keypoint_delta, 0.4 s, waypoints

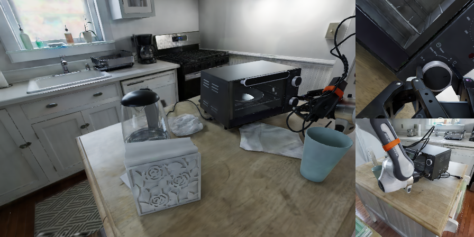R 478 319 675, -35 22 91, 61 -68 40, 41. Camera 390, -3 48 88, 100 6 0

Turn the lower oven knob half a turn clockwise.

R502500501516457516482547481
